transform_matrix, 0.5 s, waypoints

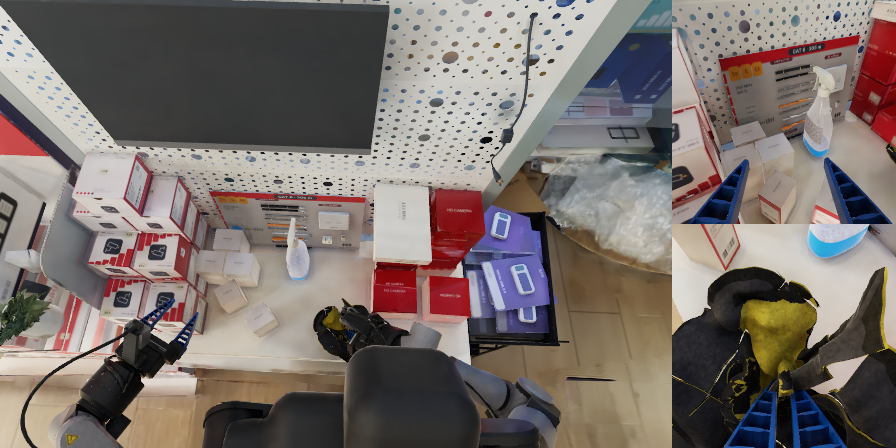R 260 29 90, 31 52 -80, 85 -52 -1, 10. L 244 400 320, 87 -41 -26, -43 -90 1, 59. Camera 78 55 1200, 41 2 -91, 5 -100 0
right matrix: 0.420 0.855 0.306 0.260 0.680 -0.519 0.517 0.029 0.601 -0.009 -0.799 0.090; gripper: 0.010
left matrix: 0.241 -0.428 0.871 0.244 -0.106 -0.904 -0.415 0.400 0.965 0.007 -0.263 0.320; gripper: 0.059

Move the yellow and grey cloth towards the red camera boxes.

right matrix: 0.275 0.927 0.253 0.252 0.688 -0.374 0.622 -0.037 0.672 0.003 -0.741 0.119; gripper: 0.000
left matrix: 0.241 -0.428 0.871 0.245 -0.106 -0.904 -0.415 0.400 0.965 0.008 -0.263 0.320; gripper: 0.060
